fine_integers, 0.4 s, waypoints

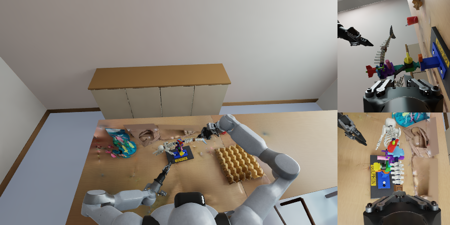R 584 -165 260, 21 50 -84, 94 13 31, 0. L 465 31 144, 81 -58 10, 17 7 -98, 22. Camera -54 53 1290, 66 -1 -75, -4 -100 -2
58399,-16489,26017,-18024,-22338,-8119,0,46534,3120,14352,-6621,15734,-16049,2209

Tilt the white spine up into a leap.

59710,-14877,23683,-17736,-22425,-7569,0,47842,-348,13596,-8466,15325,-16795,2184
